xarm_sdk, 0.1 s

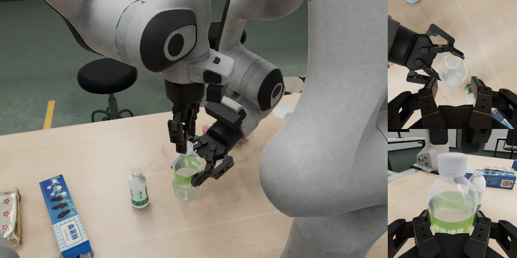R 288 -92 72, -47 82 -33, 87 50 0, 58. L 285 -91 179, 1 0 -100, -87 50 -1, 52. Camera -247 22 629, 76 -19 -62, -24 -97 0
right.set_servo_cartesian([288.5, -91.8, 71.6, 179.6, -70.8, 120.4])
right.set_gripper_position(580)
left.set_servo_cartesian([285.1, -90.7, 179.5, -179.5, 0.1, -120.0])
left.set_gripper_position(522)

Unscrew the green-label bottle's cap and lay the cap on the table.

right.set_servo_cartesian([286.5, -92.9, 71.7, 179.7, -70.4, 120.4])
right.set_gripper_position(180)
left.set_servo_cartesian([285.1, -92.5, 160.3, -180.1, 0.2, -120.0])
left.set_gripper_position(524)
